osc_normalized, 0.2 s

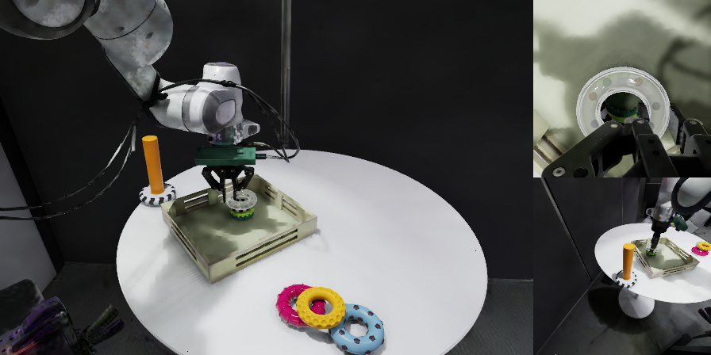R 648 148 58, 0 0 -100, -71 70 0, 23. Camera 183 -475 548, 61 63 -49, 72 -70 -1

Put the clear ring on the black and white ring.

[0.002, 0.001, -0.002, 0.000, 0.000, 0.000, 0.15]
